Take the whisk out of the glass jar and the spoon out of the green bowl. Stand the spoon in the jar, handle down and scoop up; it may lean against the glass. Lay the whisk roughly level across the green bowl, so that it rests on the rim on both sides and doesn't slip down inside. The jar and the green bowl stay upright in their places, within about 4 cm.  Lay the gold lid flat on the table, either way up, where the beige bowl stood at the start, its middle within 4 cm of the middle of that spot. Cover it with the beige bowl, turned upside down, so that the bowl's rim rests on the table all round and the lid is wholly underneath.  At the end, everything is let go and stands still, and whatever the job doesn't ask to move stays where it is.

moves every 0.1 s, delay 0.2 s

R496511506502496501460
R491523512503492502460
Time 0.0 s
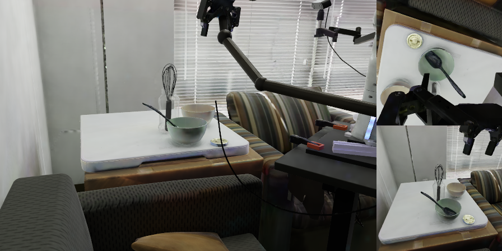C516 R517508516483598501422487439088e636408478

R484542522505488504460
R480551528507484505460
R478557531508482506468
R477556530508482506478
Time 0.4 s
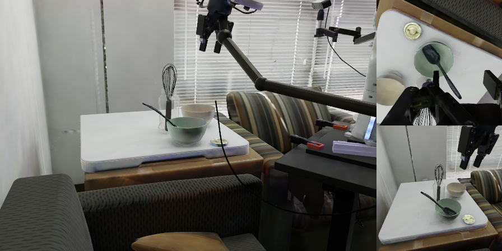C516 R513519522479598503432488427059e628409483

R477555531508482506488
R476555531508482506500
R476556530507482506500
R476555530507482506500
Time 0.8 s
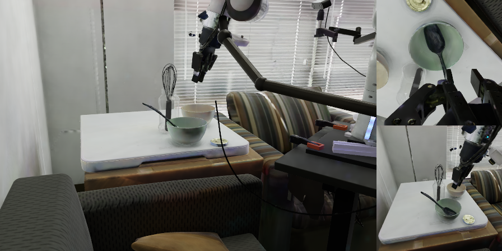C516 R504544534469595507456492411031e609414498

R480544525506485505500
R483534520505489504500
R491514509503494502500
R497503502
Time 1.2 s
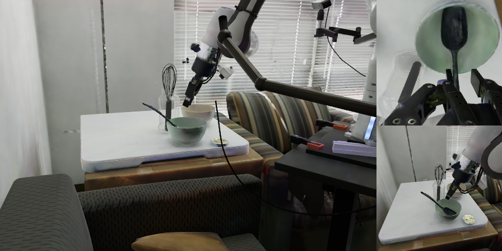C516 R496565545460592508478499402031e593427515

R500497499
R501498499
hold
hold
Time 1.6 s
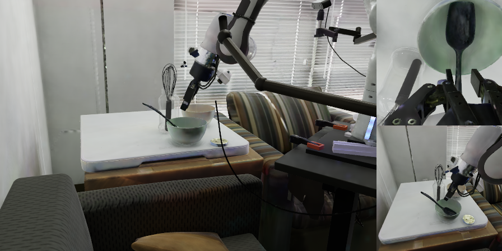C516 R494567546459591508482500402031e591430518

R491513500
R481526499500501500500
R476537500
R479537503
R488523506
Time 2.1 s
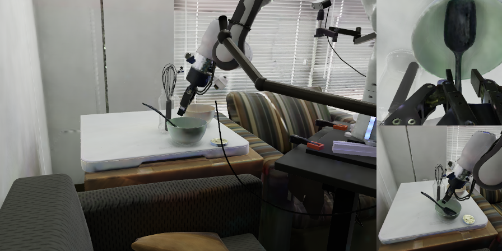C516 R490574545459591508481500402031e586435519

R492514504
R496505501500500500468
R498503500500500500468
R499501501500500500472
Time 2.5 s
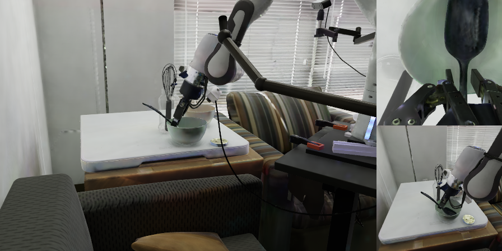C516 R485584546459591508481500402030e579444520

R499500500500500500482
R499500500500500500488
R499500500500500500488
R500487500500500500488
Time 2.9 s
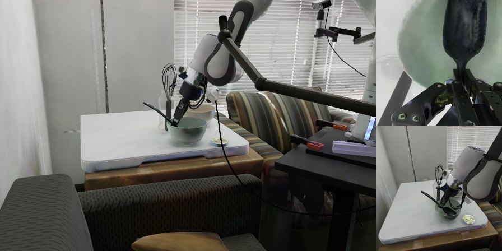C516 R485584547459591508481500402012e579444520

R500474500
R497458499498504499490
R494452497496507497490
R481467494493516494490
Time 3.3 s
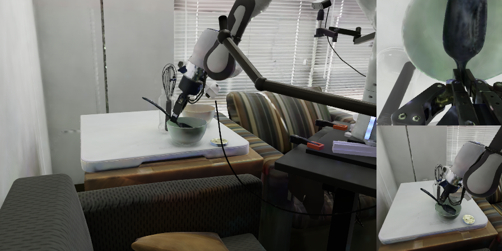C516 R484577547459591508479500402012e580440518

R472484493491524492490
R463500493491525491490
R464504496491525491490
R469507500491526490490
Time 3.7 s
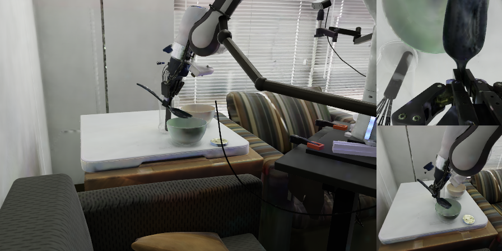C516 R476565544469595508454492412012e581435509

R471511498490526490490
R475520496490526491490
R480524499490525492490
R485530500490525491490
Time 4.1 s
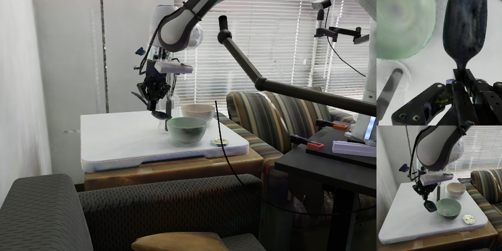C516 R463569541486599502422490438012e570448505

R487532498490526491490
R488534499491525492490
R489534499491523493490
R492529500494513495490
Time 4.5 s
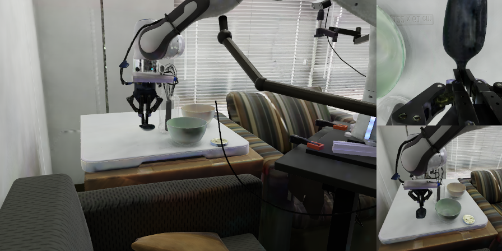C516 R458582540498600492403495474012e562467507

R495526501497505498490
R498517499
R499510499
R498503501500500501518
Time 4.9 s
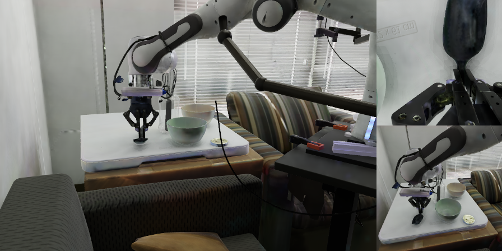C516 R456595540502599485400501491012e559485510

R499503500499500500518
R500502500499500500518
R500500500499500500509
hold
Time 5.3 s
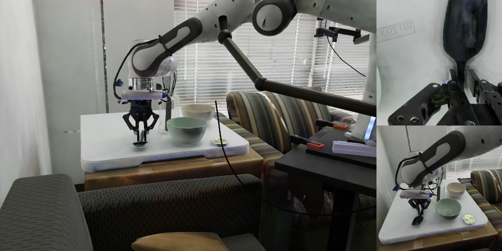C516 R456597540502599485400500492025e559487510

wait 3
R500487500
R500473500
R503451502496505502540
R506441505492510503540
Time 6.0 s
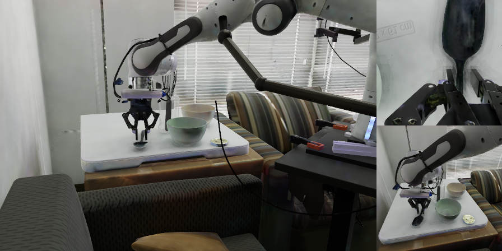C516 R455594540501599484400500492030e560484511

R510436509487515505540
R511436510485518506540
R511438509485518507536
R511438509485518507526
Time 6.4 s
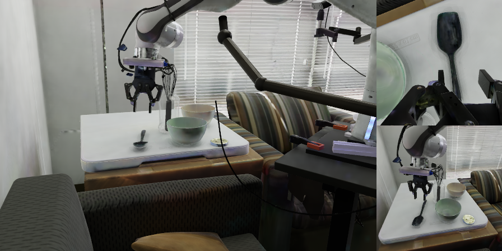C516 R457568543492595471401495510057e565464514

R513443512485519506517
R515447516485519506507
R519455521485518507500
R522460524484518507500
